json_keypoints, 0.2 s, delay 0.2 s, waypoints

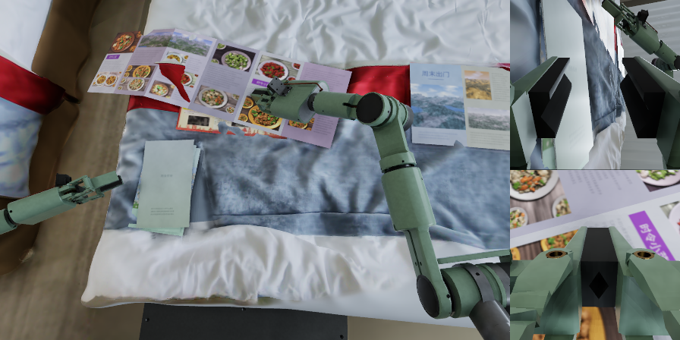R 704 -12 19, 42 65 -64, 83 -55 -1, 0. L 458 300 53, 49 -85 -20, -4 -25 97, 34. Camera 302 -70 734, 27 7 -96, 7 -100 -6
{"right": {"points": [653.9, -89.5, 95.3, 695.7, -6.3, 18.9, 712.4, -17.3, 18.7]}, "left": {"points": [399.4, 402.2, 76.7, 457.1, 293.6, 78.8, 459.3, 307.1, 26.9]}}

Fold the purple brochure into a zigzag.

{"right": {"points": [660.3, -90.1, 95.9, 702.1, -7.6, 18.8, 718.8, -18.5, 18.7]}, "left": {"points": [400.5, 404.0, 75.2, 458.0, 295.2, 77.8, 460.3, 308.7, 25.2]}}
